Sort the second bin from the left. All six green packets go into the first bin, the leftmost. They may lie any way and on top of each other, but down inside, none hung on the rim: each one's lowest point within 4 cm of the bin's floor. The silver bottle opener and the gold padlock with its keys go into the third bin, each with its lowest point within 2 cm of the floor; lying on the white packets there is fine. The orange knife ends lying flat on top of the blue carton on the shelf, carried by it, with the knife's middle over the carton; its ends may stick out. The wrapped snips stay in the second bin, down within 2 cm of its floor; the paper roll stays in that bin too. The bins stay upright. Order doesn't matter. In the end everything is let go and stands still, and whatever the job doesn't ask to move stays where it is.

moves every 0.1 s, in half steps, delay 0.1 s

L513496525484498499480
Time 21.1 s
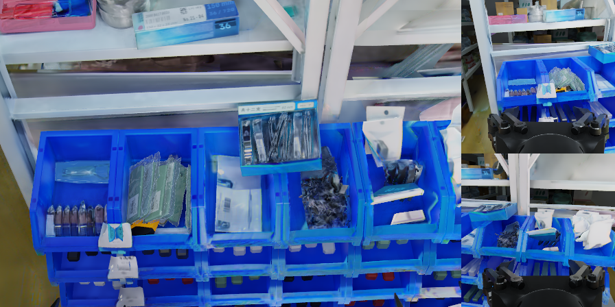C555 R566725353487528595599497515090e610710195 L455725347508529595600504491089e442716194

L523492551468494500481
L534468572468494500486
L530486566460498508500e249362718
L530502566450496507500e300326745
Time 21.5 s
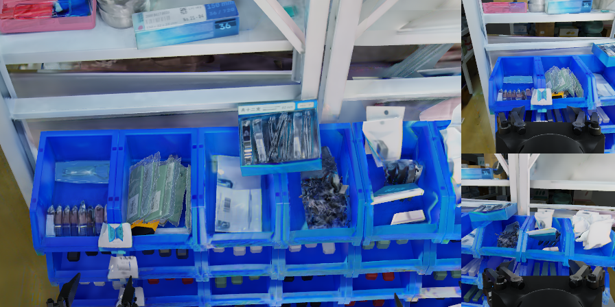C555 R566725353487528595599497515090e610710195 L463722357507545589600497493070e423708215

L516504569443492511500e362316753
L502502572441490513500e418310744
L494494578441488515500e463308726
L490484580449488513500e499320692
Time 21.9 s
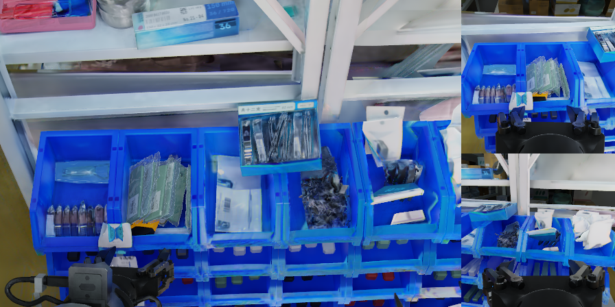C555 R566725353487528595599497515090e610710195 L471723368506571570600496496070e407684250

L490476574461490512500e520346647
L491478560477492509500
L492498528488496503500
L499498522490496501500e514446535
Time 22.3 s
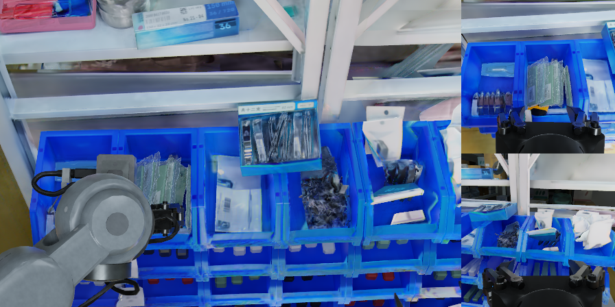C555 R566725353487528595599497515090e610710195 L471720378500584555600500501070e409660274

L503498520488496501500e520436539
L503488526490498503500
L499494522492498502500
L499496518492498502500
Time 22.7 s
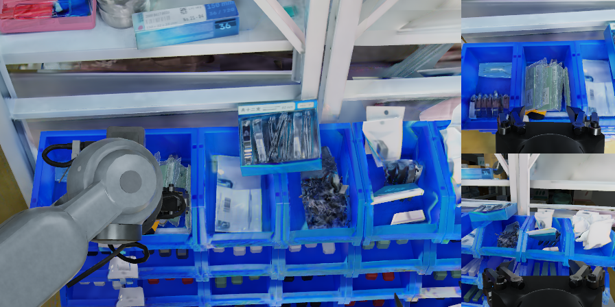C555 R566725353487528595599497515090e610710195 L473719382499588548600500502070e413650281

L501496516492498502500e519446523
L499492518494498502500
L497494518494498502500
L495498510
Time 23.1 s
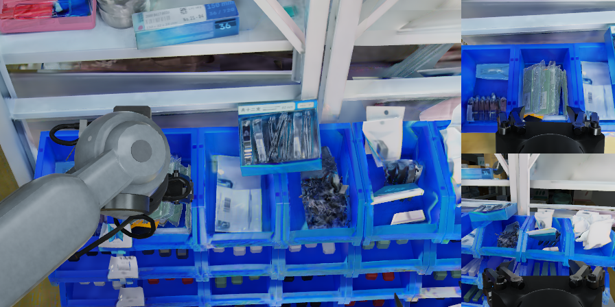C555 R566725353487528595599497515090e610710195 L474719384499591542600500503070e417642285

L494496508
L496500502
hold
hold
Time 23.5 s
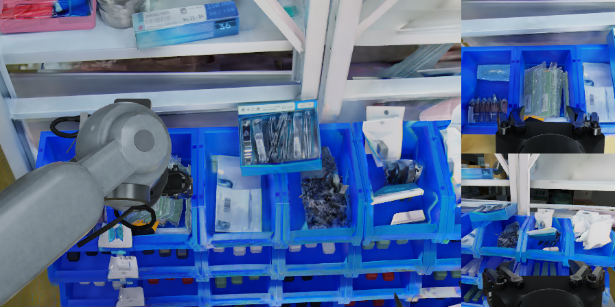C555 R566725353487528595599497515090e610710195 L474719385498591542600501503070e419640286

hold
L499522518
L500538530
L494540528
L493538520
L493532518e521488511
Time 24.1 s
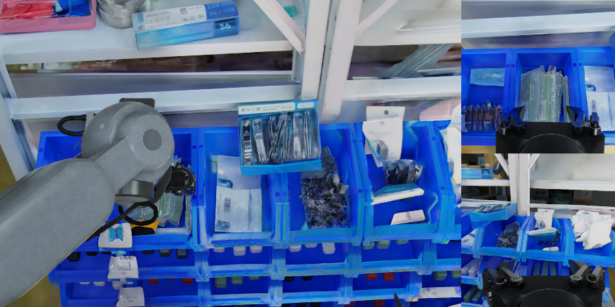C555 R566725353487528595599497515090e610710195 L474725390498590543600501503070e423640289

L495530514e519482511
L491518516
L493510512
L498510508
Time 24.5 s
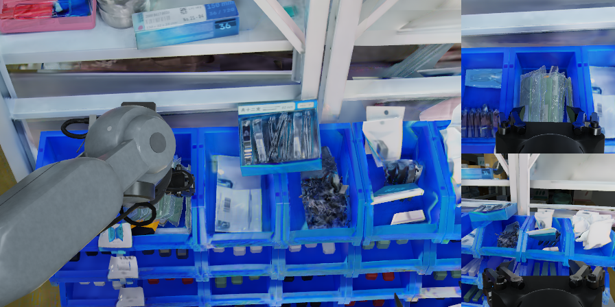C555 R566725353487528595599497515090e610710195 L473729393498591542600501503070e427638291

L500516504e514480507
L500520504e516476509
L492512508
L494508508
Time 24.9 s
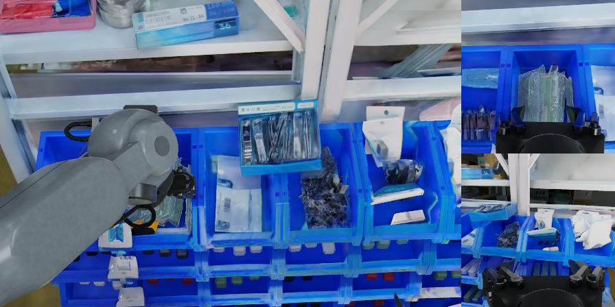C555 R566725353487528595599497515090e610710195 L474732393498591542600501503070e429636292

L498506504
L498506502e504492502
L498506500e504492502
L496502500
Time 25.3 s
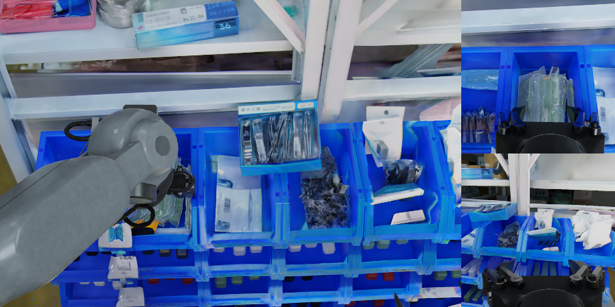C555 R566725353487528595599497515090e610710195 L474733394498591542600501503069e430636292

hold
hold
L498500500502498500460
L498500500502498500460
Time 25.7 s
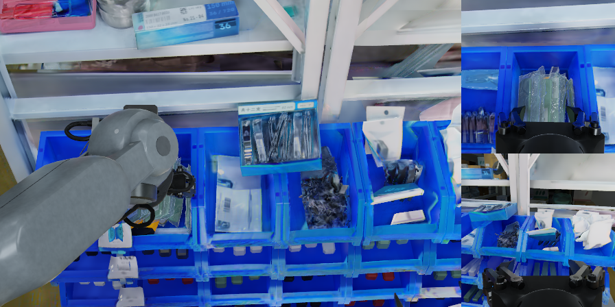C555 R566725353487528595599497515090e610710195 L473733394497590543600501504059e430635292

L502502498500500500460
L506506492498502498460
L509512488496502498466
L513514487496502498471
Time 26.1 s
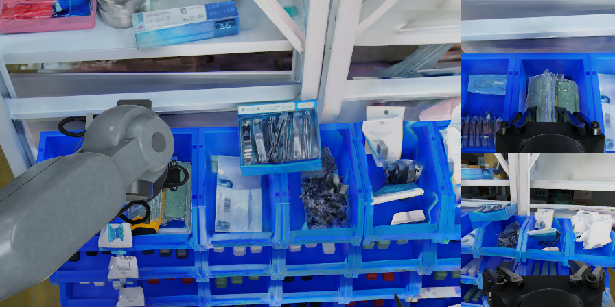C555 R566725353487528595599497515090e610710195 L471730396497590544600502505027e429634292

L515516487496502498473
L515516487496502498474
L515514487496502498474
L515516487
L515516487
L515514487
L515514487
L515516487
L515516487
L515516487
L515516487
L515514487
L515514487
L515516487
L515516487
L515516487
L515514487
L513504489
L513492489
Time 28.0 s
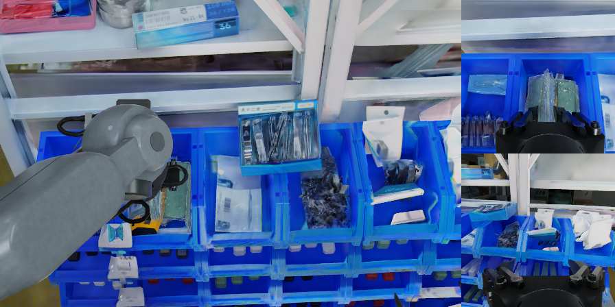C555 R566725353487528595599497515090e610710195 L471730396497590544600501505026e429634292

L511482491
L508476494e504468500
L502470502500500500486e506460500
L496466506502500502486
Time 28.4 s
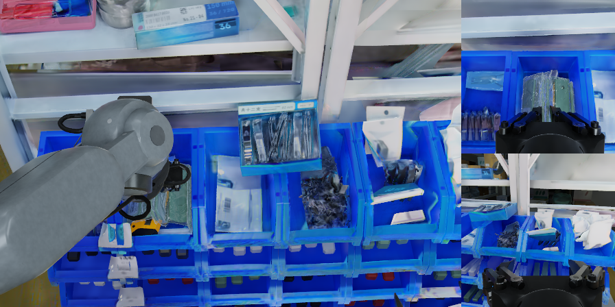C555 R566725353487528595599497515090e610710195 L472727394498591542600501504015e429631292

L502480504502502500486
L502492500
hold
hold
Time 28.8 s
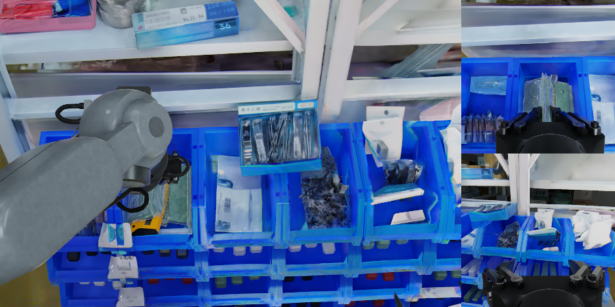C555 R566725353487528595599497515090e610710195 L473725394498591542600501503014e429627291

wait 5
L482460499502498500490
L466418498504498500490
L444430501
L438470499
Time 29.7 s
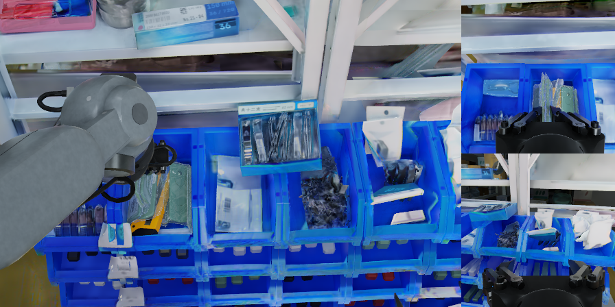C555 R566725353487528595599497515090e610710195 L466713395498589545600501504014e424623289

L430500492
L458500496e489474487
L456498498502500502490e489474487
L442502497
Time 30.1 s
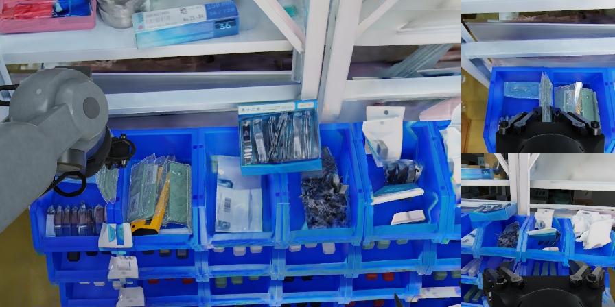C555 R566725353487528595599497515090e610710195 L456713393498589545600501503014e419620285

L422506496
L452502497
L474526499502500502490
L482546499e512498507
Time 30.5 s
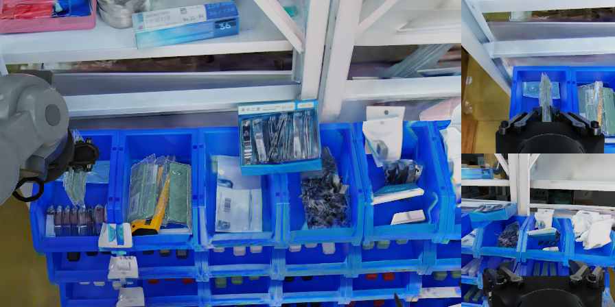C555 R566725353487528595599497515090e610710195 L445714394497589546600502504014e416618283

L476562493498500504490e515500511
L480534497498500506490
L496522502
L500530500500500502490
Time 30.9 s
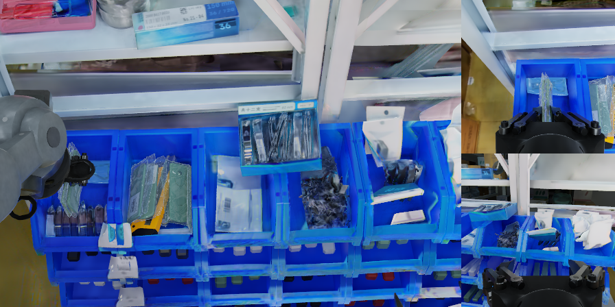C555 R566725353487528595599497515090e610710195 L442722393495589546600503504014e418619284

L500536498e521500513
L500530498500500504490e523492513
L496518502
L498514502
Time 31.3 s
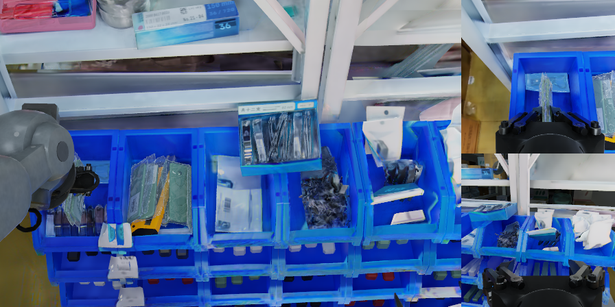C555 R566725353487528595599497515090e610710195 L442728392494589545600505504014e421619286

L500516500
L500520498
L502520500e521494511
L502514500e523488511
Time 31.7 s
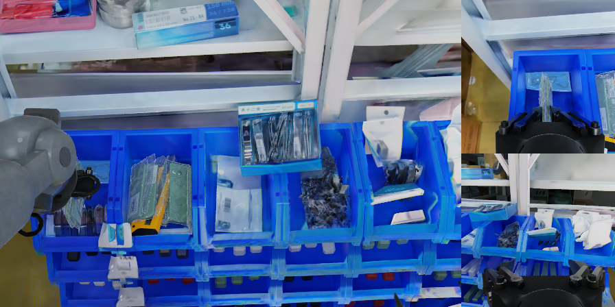C555 R566725353487528595599497515090e610710195 L442731392494589545600504504014e422620287

L496502500
L496496504
hold
hold
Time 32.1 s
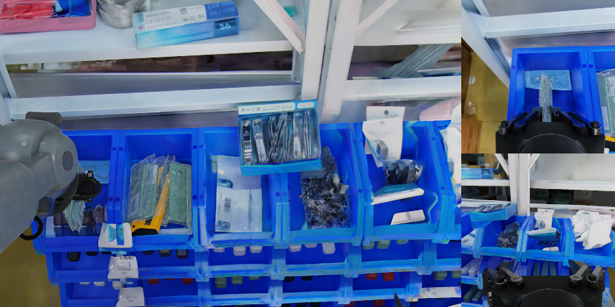C555 R566725353487528595599497515090e610710195 L442732392493589545600506504014e424618288

hold
hold
L502500500500502502518
L502496500500500502518
L503460490500500500515
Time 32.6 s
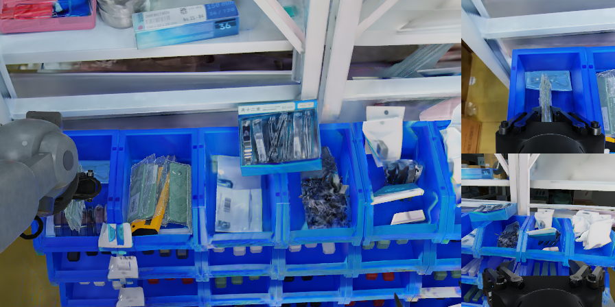C555 R566725353487528595599497515090e610710195 L442732393493589545600506504027e424616287

L503422482500500500505
L527418483503504510500e505434484
L555442481503506522500
L580476474500510528500
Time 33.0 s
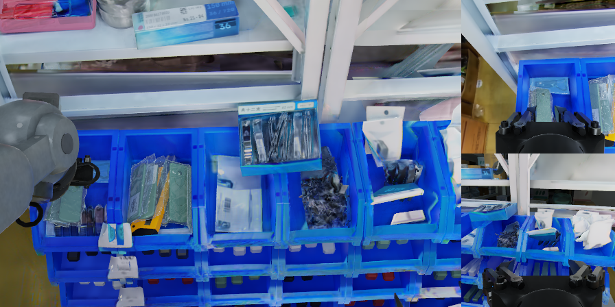C555 R566725353487528595599497515090e610710195 L446718390486587547599514503031e425609286

L577490480502510530500
L545500487503506518500
L545502488501506514500e521508511
L539498492503504518500e523516515
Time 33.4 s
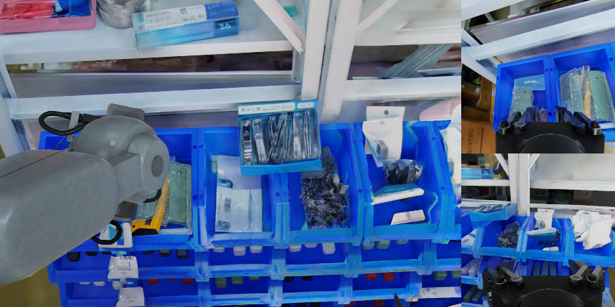C555 R566725353487528595599497515090e610710195 L456716387474583549595530500031e435605289

L561502489501506516500
L539506490499504510500
L524508497
L520510499e496528508
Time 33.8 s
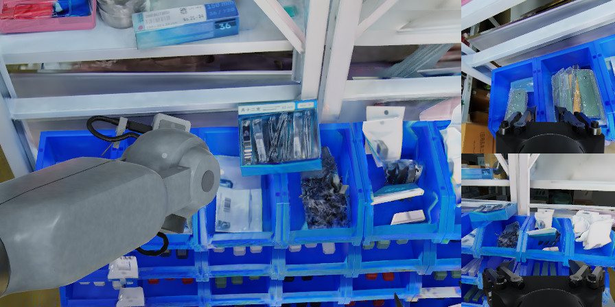C555 R566725353487528595599497515090e610710195 L464717386469581551593537497031e439607291

L524512499e494532508
L520512499500500500500
L514508501
L516506501
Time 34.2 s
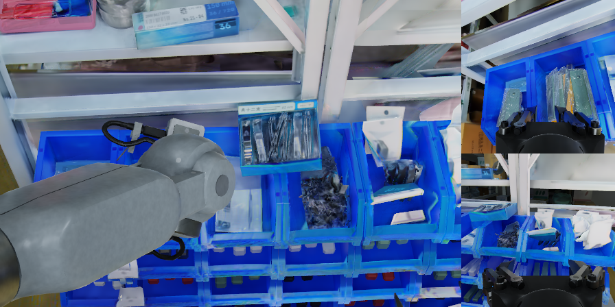C555 R566725353487528595599497515090e610710195 L468719386469580551593538497031e440611293

L516508499e498522504
L514508499e494524506
L512508497
L504502500
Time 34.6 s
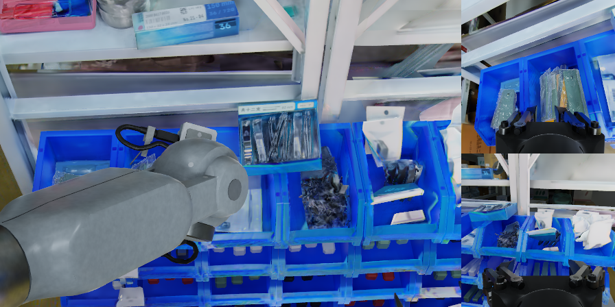C555 R566725353487528595599497515090e610710195 L471720386469580551593538497031e440614293

hold
hold
hold
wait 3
L493520518500500508485
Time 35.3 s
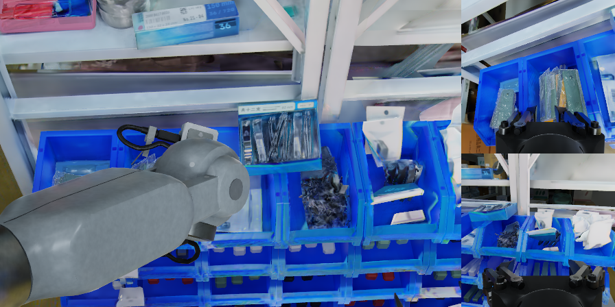C555 R566725353487528595599497515090e610710195 L471720386469580551593538497031e441615294

L488534533501498512485
L486534527500498508489
L483526521500498506500e512538509
L483522519502498506500e510538509
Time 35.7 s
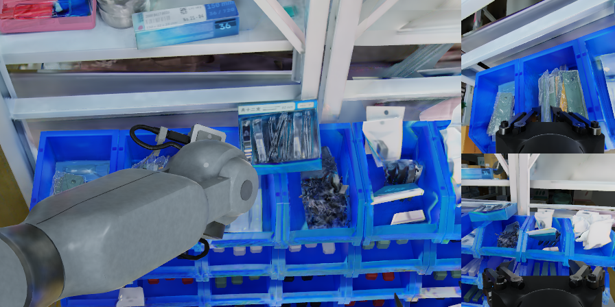C555 R566725353487528595599497515090e610710195 L469725392463578551590544498017e446620296

L493524510
L494518508500500504500
L491514510
L492516508500500504500
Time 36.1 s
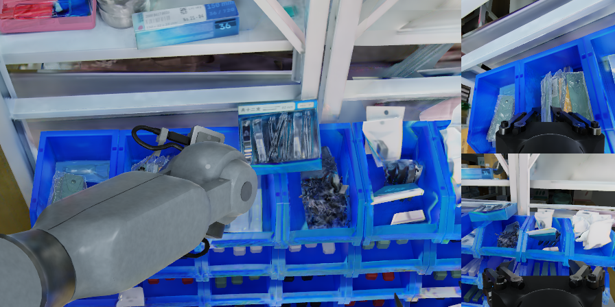C555 R566725353487528595599497515090e610710195 L468729393461577551589546498017e447625297

L492512506
L492510506
L490510505
L488512503500498502500
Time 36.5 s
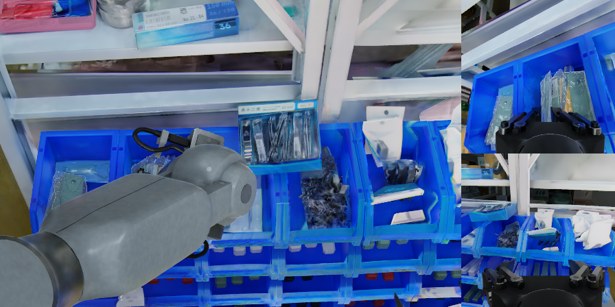C555 R566725353487528595599497515090e610710195 L466732394460576551588547498017e449627298

L490512503
L494508502e496514500
L496502502e494510500
hold
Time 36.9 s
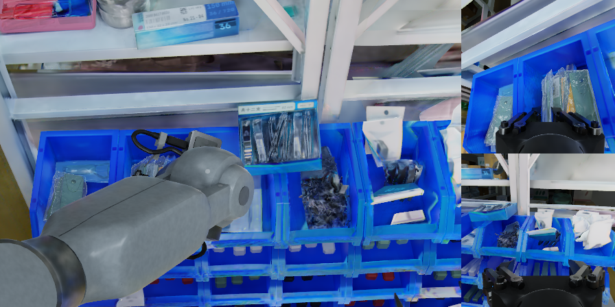C555 R566725353487528595599497515090e610710195 L465733395459576551588548498017e449629298

hold
hold
hold
L494502500500500500492
L490504499500500500492
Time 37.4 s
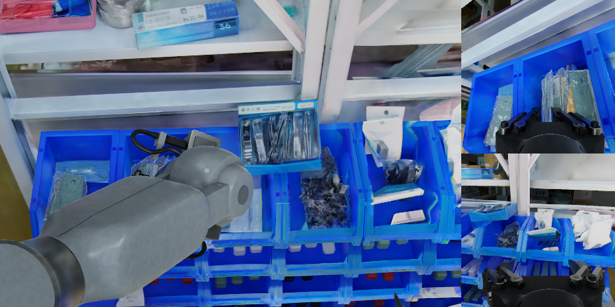C555 R566725353487528595599497515090e610710195 L465733395459576551588548499014e448629298

L494504498500500500490
L500504498500502500492
L502502498500502500494
L500502498498500500495
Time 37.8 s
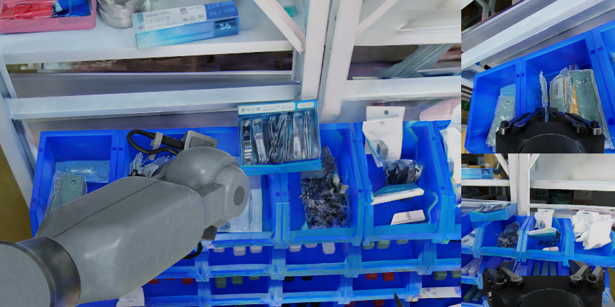C555 R566725353487528595599497515090e610710195 L464733395459576551588548499006e448629298

L500502498498500500495
hold
hold
hold
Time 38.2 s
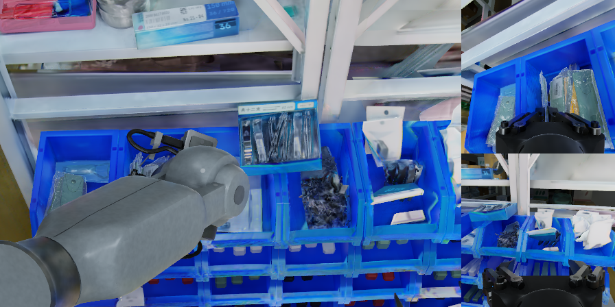C555 R566725353487528595599497515090e610710195 L464733395459576551588548498006e447628297

L504474498
L508446498
L510410505
L510392509
L480418507505498490494
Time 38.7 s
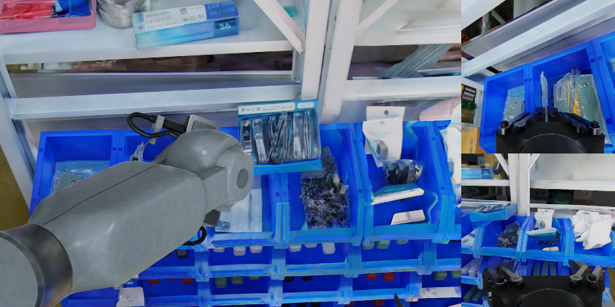C555 R566725353487528595599497515090e610710195 L465720394459577550588548498006e444622296

L448454503503496482494e425472474
L434476498501494482494
L442486499501496482494
L442494499501498480494
